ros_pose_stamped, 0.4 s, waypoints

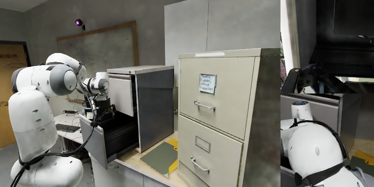R 495 205 336, -2 -1 -100, 97 -26 -1, 83. Camera -184 -539 760, 81 53 -24, 54 -84 -5
pose: {position: {x: 0.4947, y: 0.2054, z: 0.3361}, orientation: {x: -0.793, y: -0.609, z: 0.010, w: 0.000}}
gripper: {position: 0.0831}

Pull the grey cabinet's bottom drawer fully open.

pose: {position: {x: 0.4887, y: 0.2066, z: 0.2737}, orientation: {x: -0.792, y: -0.610, z: 0.000, w: -0.003}}
gripper: {position: 0.0829}
